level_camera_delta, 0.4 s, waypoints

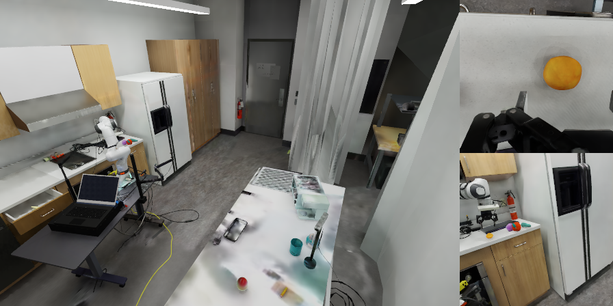R -1543 1257 2575, -14 99 -7, -39 -12 -91, 88. Camera 1543, 0 48 88, 100 0 0

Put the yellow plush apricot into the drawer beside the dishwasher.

R507497493498504497499
